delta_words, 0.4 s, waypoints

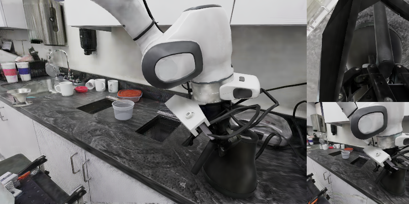R 197 256 347, 33 94 10, -28 0 96, 20. Camera 379, 2 35 94, 100 -6 0

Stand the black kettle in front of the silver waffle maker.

R right 6 down 5 away 2 tipaway 0 open 39
